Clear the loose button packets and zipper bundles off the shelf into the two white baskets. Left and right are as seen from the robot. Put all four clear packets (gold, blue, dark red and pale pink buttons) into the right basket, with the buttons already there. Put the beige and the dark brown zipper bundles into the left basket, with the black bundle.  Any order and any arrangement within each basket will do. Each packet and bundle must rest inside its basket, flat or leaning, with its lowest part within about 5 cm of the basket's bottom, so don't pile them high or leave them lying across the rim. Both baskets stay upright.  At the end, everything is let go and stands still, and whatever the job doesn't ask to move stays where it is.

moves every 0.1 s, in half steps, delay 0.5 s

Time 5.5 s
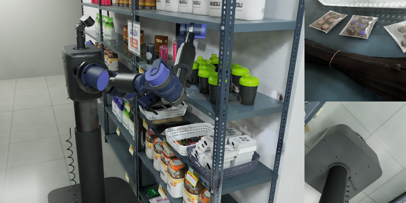C520 R527611565498600502461501408090e515575490 L522689733574536443435513425090e403650840

L543508493495462517500e552530415
L531506491495464517500e549526414
L518506488497466518500e546520414
L507506484497466518500e544516414
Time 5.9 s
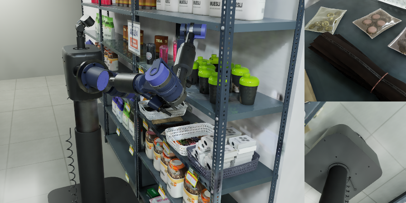C520 R527611565498600502461501408090e515575490 L540691733584543467461506408090e415660824

L498504481497468518500e540510416
L488502479497472518500e534506421
L482500478497474518500e530504425
L478500479498476517500e526502430
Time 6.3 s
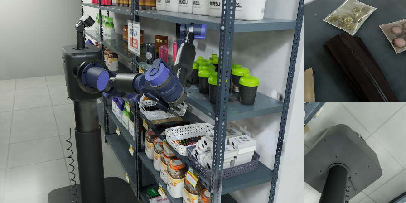C520 R527611565498600502461501408090e515575490 L548693733584553489487500401090e425665807

L474498477500480516500e523498436
L472496479498482514500e519498444
L472496481500484513500e514496450
L476496483500488510500e512496457
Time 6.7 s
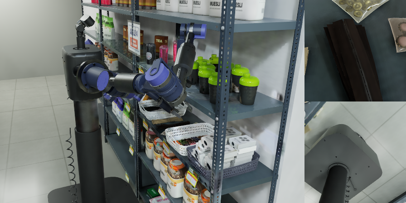C520 R527611565498600502461501408090e515575490 L545694730576564506510498401090e433667791

L480496485499492508500e508498468
L484496490499494506500e507498477
L491496495e504498486
L496498498e502498493
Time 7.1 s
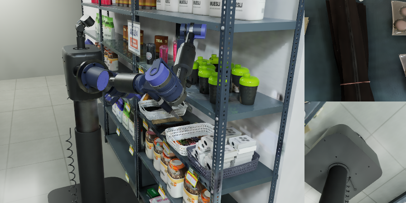C520 R527611565498600502461501408090e515575490 L540694726567572516524499403090e437667779

hold
hold
hold
hold
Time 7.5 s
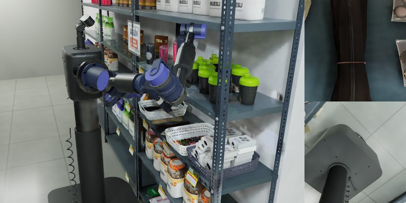C520 R527611565498600502461501408090e515575490 L536694724563575519529500404090e438667774

L514520502e500500497
L539566510502498496500e494504502
L551600518503496495500e489508506
L538586518e489508506
L516538510e494504505
L503508503
hold
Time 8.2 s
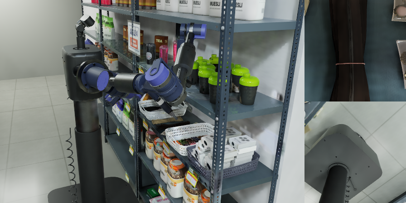C520 R527611565498600502461501408090e515575490 L540699724564574519529499404090e438667773

hold
hold
L500502500499500498480
L500504500499500498480
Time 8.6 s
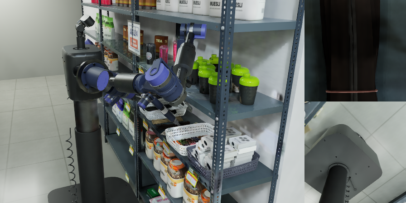C520 R527611565498600502461501408090e515575490 L545711727564574521530501405090e436668774

L501504502500500500493
L500504500
L499504498
L499506498
L500506500
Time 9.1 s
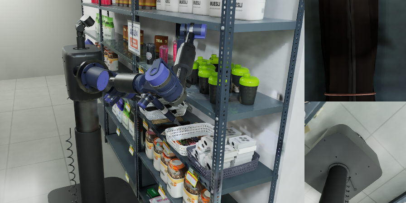C520 R527611565498600502461501408090e515575490 L545710727565573521530500405073e436668774

L500506500
L500506500
L500500500
L500500500
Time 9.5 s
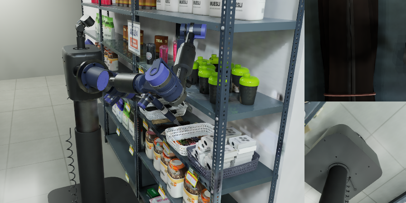C520 R527611565498600502461501408090e515575490 L545711727565573521530500405072e436668774

hold
hold
L500500500500500500460
L500500500500500500460
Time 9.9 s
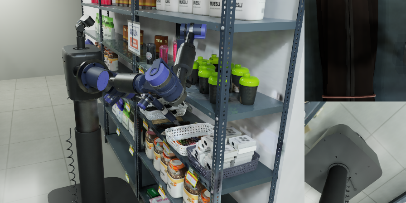C520 R527611565498600502461501408090e515575490 L545711727565573521530500405072e436668774

L500502500500500500460
L500500500500500500460
L500500500500500500460
L500500500500500500460
L496490501
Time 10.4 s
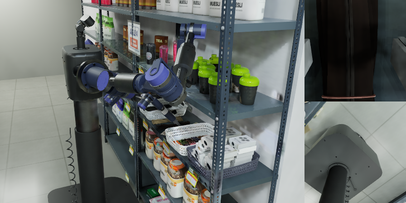C520 R527611565498600502461501408090e515575490 L545711727565573521530500405042e436668774

L494478499
L484440500502500493490
L477408503504498489490
L472398507508498481490
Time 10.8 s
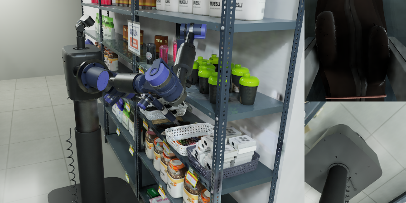C520 R527611565498600502461501408090e515575490 L545711727565573521530500405042e436668774

L469396509510496474490
L468398511512494470490
L466400509511496468490
L469398509511496468490
